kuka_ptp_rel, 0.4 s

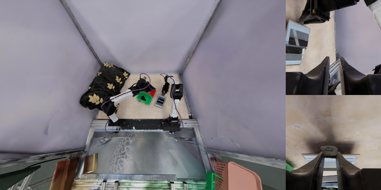R joints 2 129 101 -70 -5 26, 367 -263 38, -14 9 -99, -41 -91 -2, 20. L joints -48 98 80 -8 8 -67, 308 -115 258, 50 -75 -44, -4 -52 85, 16. Camera -165 -26 972, 49 3 -87, 0 -100 -4

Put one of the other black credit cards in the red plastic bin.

R: PTP_REL {A1 -0.01, A2 3.00, A3 1.91, A4 0.18, A5 -0.08, A6 -0.13}
R: GRIP(15.4)
L: PTP_REL {A1 0.00, A2 0.00, A3 0.01, A4 0.00, A5 0.00, A6 0.09}
L: GRIP(15.2)
